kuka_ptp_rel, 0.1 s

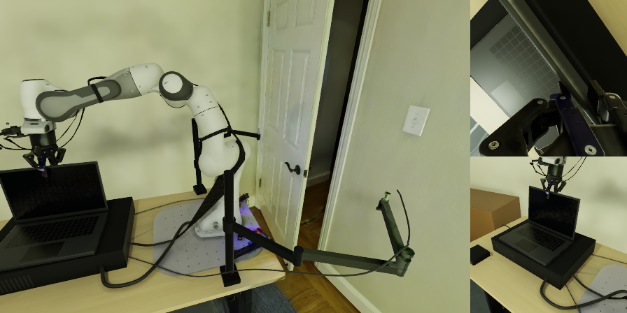R joints 124 31 54 -88 -19 112 -142, 133 678 300, -11 12 -99, 77 -62 -16, 24. Camera -830 206 740, 87 -26 -43, -28 -96 0

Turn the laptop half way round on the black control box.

PTP_REL {A1 0.74, A2 -0.48, A3 -0.05, A4 0.18, A5 -0.83, A6 -0.64, A7 0.82}
GRIP(0.4)
